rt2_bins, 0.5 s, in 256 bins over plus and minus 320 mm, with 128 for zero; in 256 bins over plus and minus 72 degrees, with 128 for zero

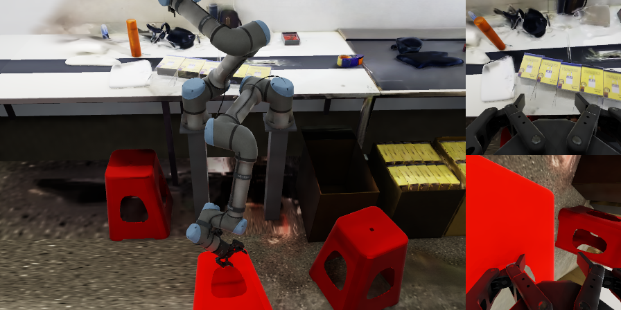R -557 8 308, 2 -70 -71, 30 -68 67, 88. L 372 273 1163, 49 1 -87, -3 -100 -3, 87. Camera -1694 81 1896, 77 -3 -63, -3 -100 0

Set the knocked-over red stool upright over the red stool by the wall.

0 129 116 116 126 129 127 0 128 128 128 128 128 128 1
